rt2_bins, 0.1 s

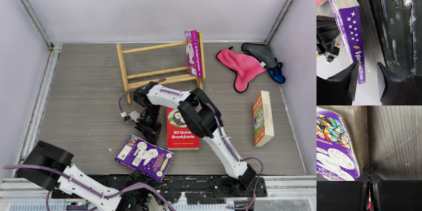R 173 27 11, -61 25 -75, 67 -33 -66, 0. L 34 79 54, 66 -31 -68, -62 30 -73, 32. Camera -173 -11 966, 49 1 -87, -1 -100 -2

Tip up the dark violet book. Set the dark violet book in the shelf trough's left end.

0 129 127 128 128 127 129 255 131 127 130 126 124 128 132
